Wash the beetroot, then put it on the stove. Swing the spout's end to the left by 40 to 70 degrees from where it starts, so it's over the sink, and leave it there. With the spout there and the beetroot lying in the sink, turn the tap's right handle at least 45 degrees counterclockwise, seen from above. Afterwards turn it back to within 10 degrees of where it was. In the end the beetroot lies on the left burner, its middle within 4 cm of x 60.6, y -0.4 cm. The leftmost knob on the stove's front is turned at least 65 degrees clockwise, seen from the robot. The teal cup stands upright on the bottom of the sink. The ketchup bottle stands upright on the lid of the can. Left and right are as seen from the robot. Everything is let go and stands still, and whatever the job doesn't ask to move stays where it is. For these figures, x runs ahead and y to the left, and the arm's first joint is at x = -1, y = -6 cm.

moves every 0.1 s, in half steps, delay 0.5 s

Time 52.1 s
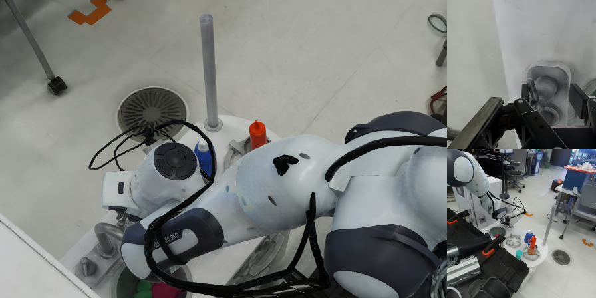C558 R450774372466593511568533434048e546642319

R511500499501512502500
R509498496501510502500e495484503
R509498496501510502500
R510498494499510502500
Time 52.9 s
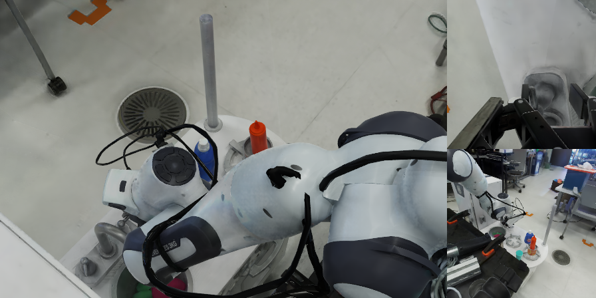C558 R452774372469594514558531424048e544640317

R498500491
R498500491
R498500493
hold
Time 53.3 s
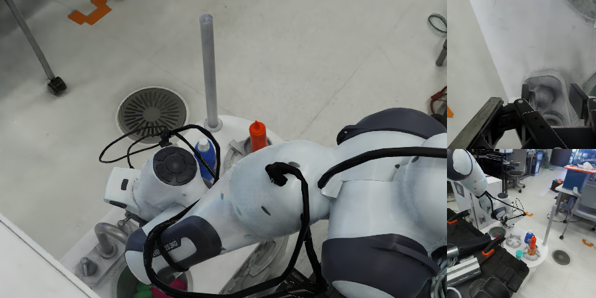C558 R453774373470594515555530422048e544639317

hold
R501500504
R500500506
R501500504
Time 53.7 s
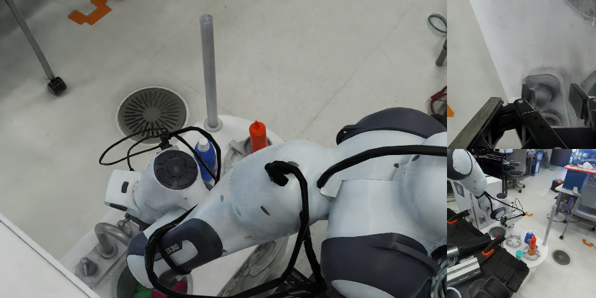C558 R453774372469594515555531422048e543639317

hold
hold
hold
hold
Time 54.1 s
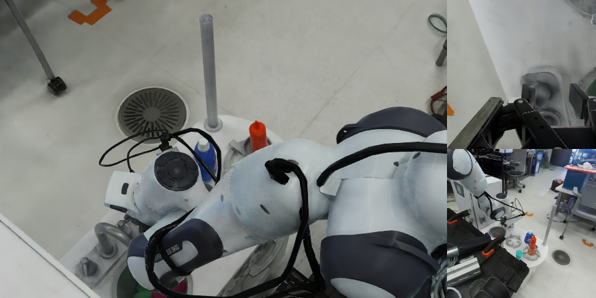C558 R453774371469594515555531422048e543639317

R502482501
R506464502
R516446496
R525432490499500498500
R541444476493512496500
R555460463487522495500
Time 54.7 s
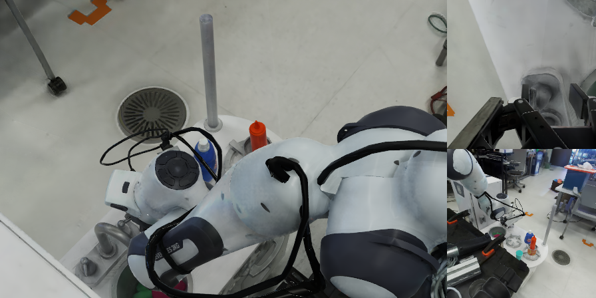C558 R453774372469594515555531422048e543638318

R576482445479540493500
R592498433473556493500
R592514423471568492523
R586522415469572492523
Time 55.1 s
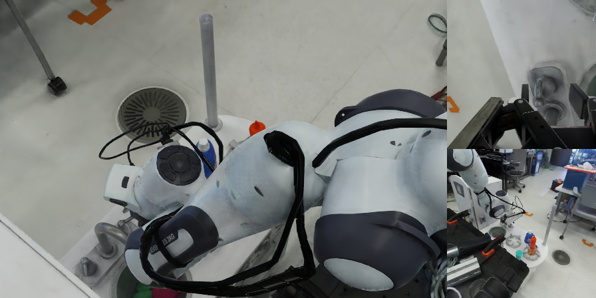C558 R453768372467593516554532422048e541631319

R564536413469574492521
R543546412470574494512
R521558427474562495500
R505568441480548497500
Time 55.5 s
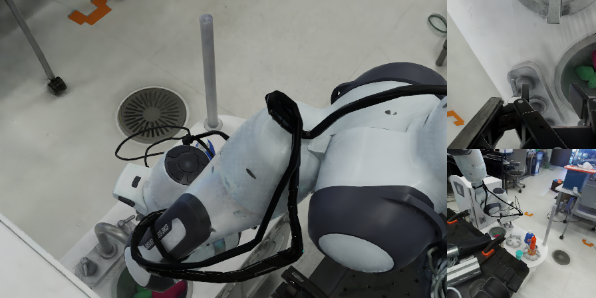C558 R461766364472595511538522410049e538620318

R492578469488532497500
R480584489494520498500
R480568507498512499500e515588483
R480550513499508502500e515568491
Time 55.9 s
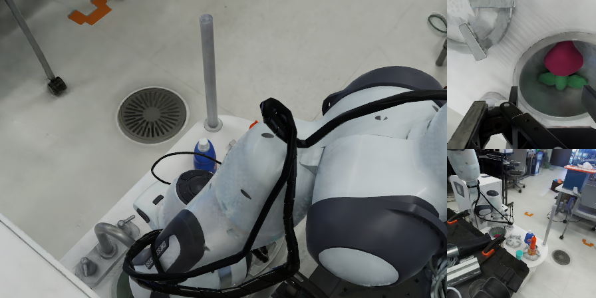C558 R470771349478597505505506400071e536618314

R483532516
R487522519
R489516518
R494516517
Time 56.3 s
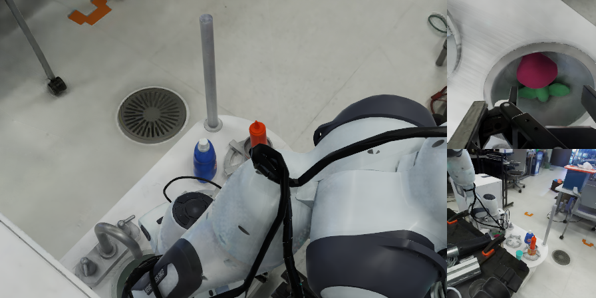C558 R471779341480598501490499401071e536623309

R494514515
R493510511
R493504504
R494500500
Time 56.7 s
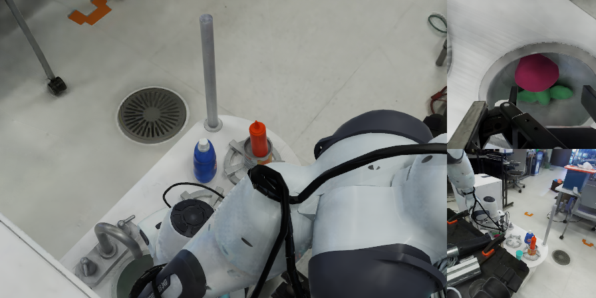C558 R470782341480598501488499401071e537628309

R496498499
R499498498
hold
R502498499
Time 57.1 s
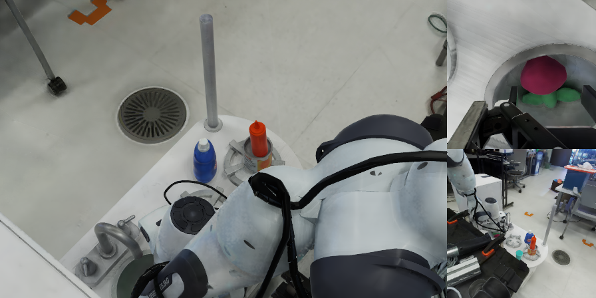C558 R469784343480598501487498401071e537631309

R502498499
hold
hold
R502498499
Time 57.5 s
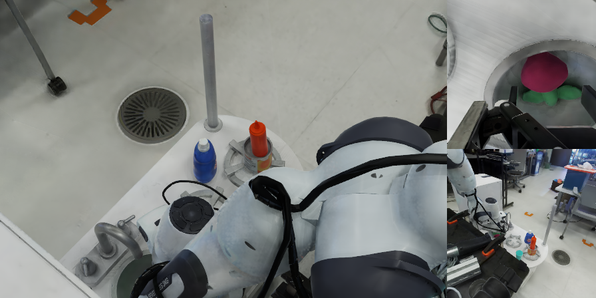C558 R468784343479598501487498401071e538632309

R504498499
R504498499
R504512499
R503528497
R503534497
R496538499
R492538500
R489538503
R487536503
R486536505
R486528505
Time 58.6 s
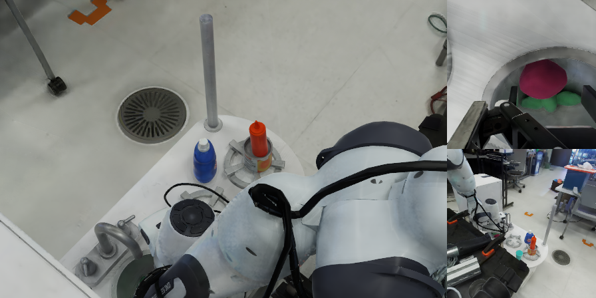C558 R470786343481598501486498401071e538633308

R488518505
R485510509500504508500
R483502508500504508500
R481500503500504508500
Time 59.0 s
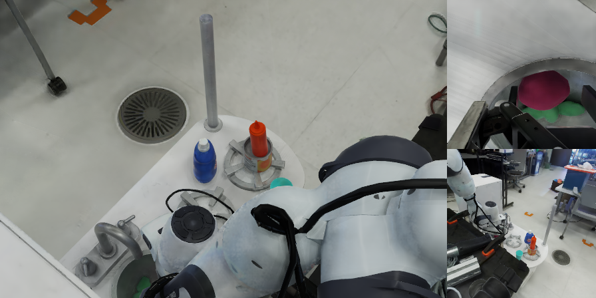C558 R470791342481598501487499401072e540638307

R483500502500502508500
R487498503500502508460
R493496502501500504460
R497496503499500502460
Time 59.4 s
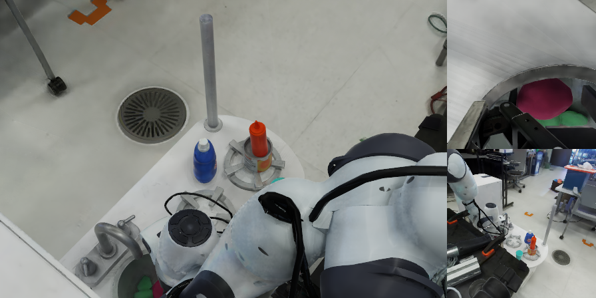C558 R471794342483599501488499401072e542641310

R498496501500498500460
R498496499500498500460
R498498499500498500460
R500498500500498500460
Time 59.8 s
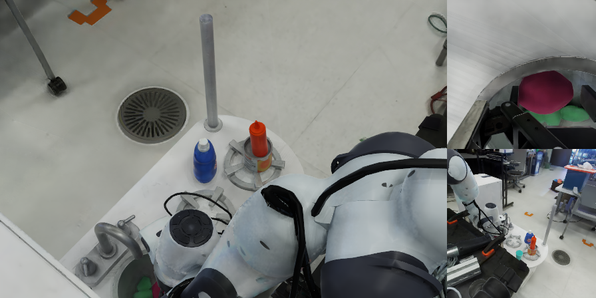C558 R469793342480598502486499401064e542642311

hold
R494492498
R490484497
R486472496
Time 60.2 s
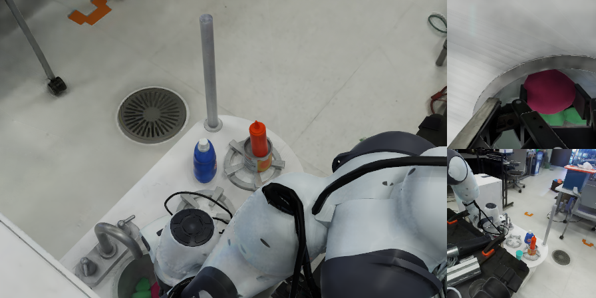C558 R469793343480598502486499401052e543642312

R485462496
R491448496
R499436496
R516424494
R528414495
R541410494
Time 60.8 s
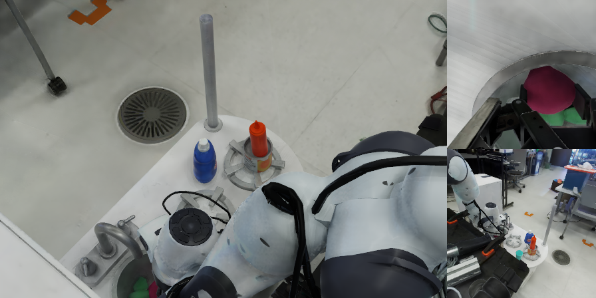C558 R467792343479598502486499401052e542641312

R549410496498498493490
R547430494498500493490
R541450492498500493490
R535468491497500495490
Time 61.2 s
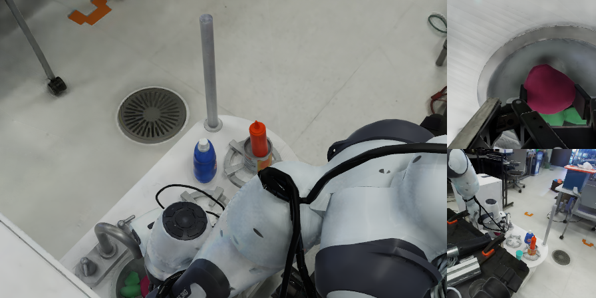C558 R464786344477597503486499401052e540635313

R529478491
R525484492
R522484495
R518486494
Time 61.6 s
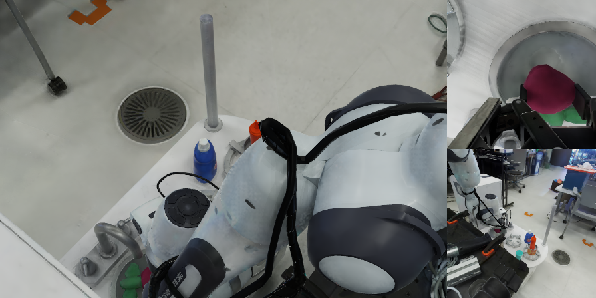C558 R466776345477597503486500401052e538624315

R514490495
R509494496
R504500499
hold
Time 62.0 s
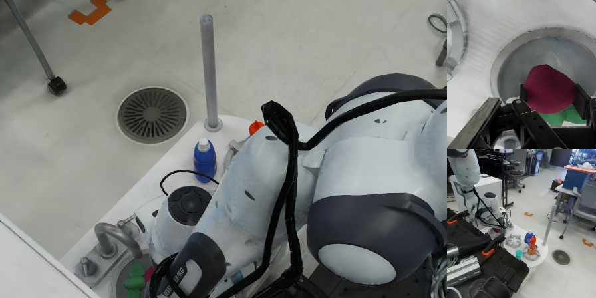C558 R468775344478598502486499401052e537621316

R499504502
R498504501
R498504501
R496504501
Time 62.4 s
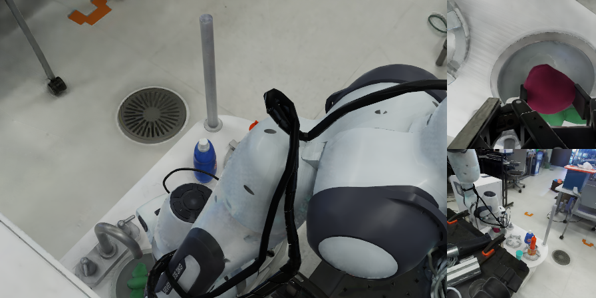C558 R470773343479598502486499401052e537618316

R496504501
R496504501
R496504501
R496504501
R509486515
R521468530
R536466561
R553466584
R564470597
R568476602
R572482597
R571486593
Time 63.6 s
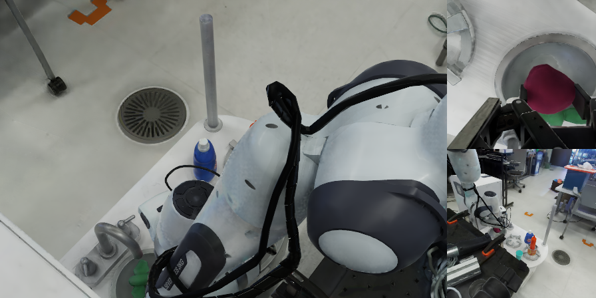C558 R471772346479598502486499401052e538617318

R566492579
R559496569497496497490
R548510547497496497490
R538522530495494497490
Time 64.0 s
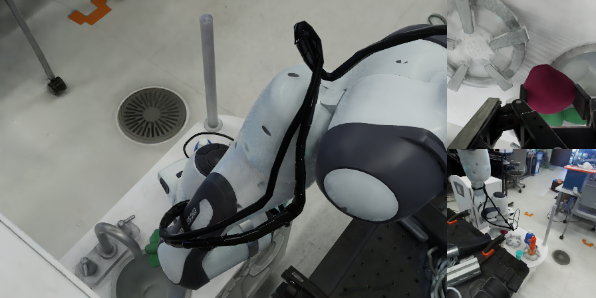C558 R479769362478598503485500401052e542614329

R522532510495494497490
R510542501497496497490
R501536496
R495528495
